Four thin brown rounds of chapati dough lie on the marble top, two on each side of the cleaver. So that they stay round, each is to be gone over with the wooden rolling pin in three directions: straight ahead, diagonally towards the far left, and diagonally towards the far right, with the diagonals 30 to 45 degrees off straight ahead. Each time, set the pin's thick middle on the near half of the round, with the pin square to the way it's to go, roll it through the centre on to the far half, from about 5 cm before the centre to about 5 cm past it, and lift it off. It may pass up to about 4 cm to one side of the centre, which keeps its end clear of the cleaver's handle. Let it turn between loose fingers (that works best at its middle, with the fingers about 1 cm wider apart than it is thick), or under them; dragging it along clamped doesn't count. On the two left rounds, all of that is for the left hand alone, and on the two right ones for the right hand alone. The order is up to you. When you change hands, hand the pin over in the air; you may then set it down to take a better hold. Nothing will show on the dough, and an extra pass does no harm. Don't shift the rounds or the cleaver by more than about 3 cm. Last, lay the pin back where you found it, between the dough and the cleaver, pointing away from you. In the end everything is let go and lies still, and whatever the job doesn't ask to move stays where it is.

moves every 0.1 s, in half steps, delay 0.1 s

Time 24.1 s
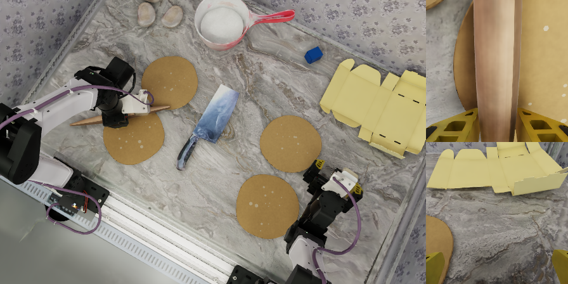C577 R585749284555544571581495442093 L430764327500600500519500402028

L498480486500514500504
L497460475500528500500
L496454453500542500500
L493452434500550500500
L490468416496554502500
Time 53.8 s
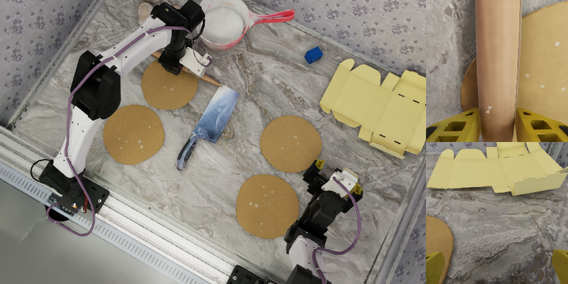C577 R585749284555544571581495442093 L472763367499600500455499411028

L497480485500486497504
L493460469501472496500
L491454447502458494500
L488446427502450494500
L494446424507446491500
L510446429514444486500
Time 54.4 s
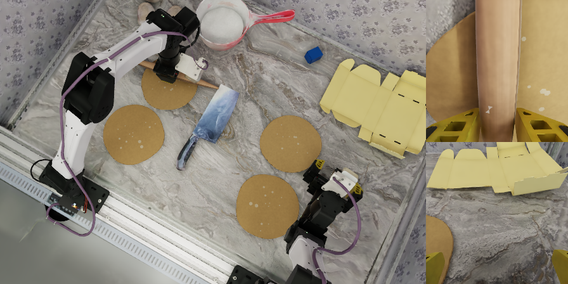C577 R585749284555544571581495442093 L466761357495600495474494404028

L515454433516444482500
L514462440516444482500
L518468464516456482500
L519478472516458482500
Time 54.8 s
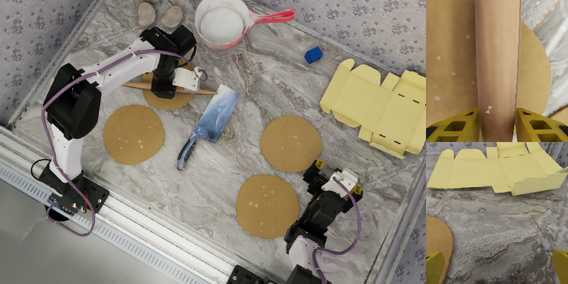C577 R585749284555544571581495442093 L464760346496600497494496400028

L520484478516462482500
L515486474514464486500
L518480481514470486500
L522474494515480484500
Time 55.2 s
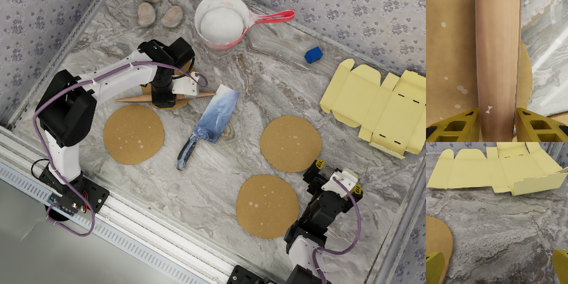C577 R585749284555544571581495442093 L463762340497600498510498401028

L520470503514486486500
L521470506514492486500
L519470505513494487500
L518470504511496489500
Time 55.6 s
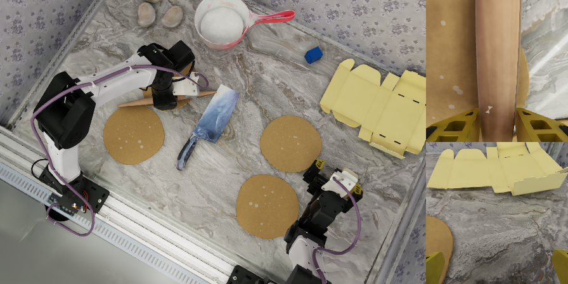C577 R585749284555544571581495442093 L464762340498600499516500401028

L518468504511496489500
L512478507509498492500
L504494508502498497500
L497512508
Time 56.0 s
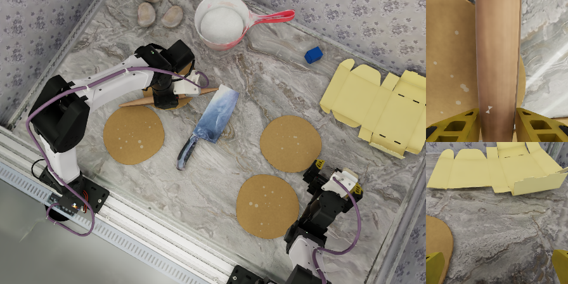C577 R585749284555544571581495442093 L466759340502600503517503402028

L492522507495500506500
L492526507494500508500
L488530509491500508500
L488532509491500508500
L491530508491500508500
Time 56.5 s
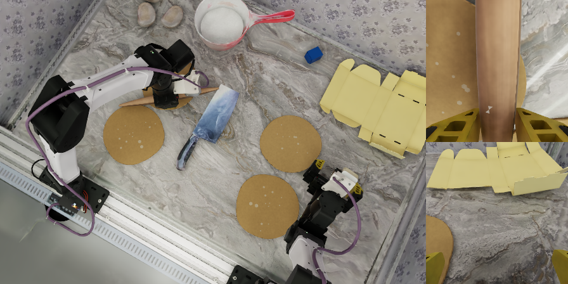C577 R585749284555544571581495442093 L465759340502600503518502402028

L494524508494502508500
L495520506495502506500
L495518506495502506500
L495518506495502506500
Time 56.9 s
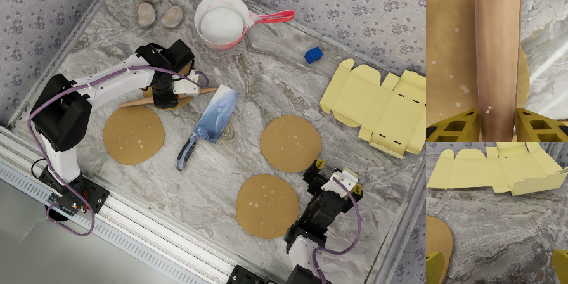C577 R585749284555544571581495442093 L465760340501600502518502402028

L495516506495502506500
L493510502496502505500
L493502499
L494500495
